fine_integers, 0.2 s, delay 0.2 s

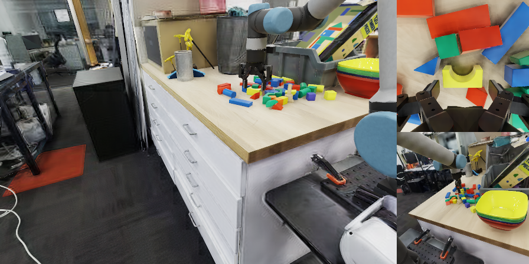R 593 23 37, 0 0 -100, -92 -39 0, 73. Camera -101 582 303, 81 -34 -47, -42 -91 -6
59317,2300,3690,26171,-17334,51,7337

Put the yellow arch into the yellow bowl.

59243,2245,2515,26175,-17314,17,7325
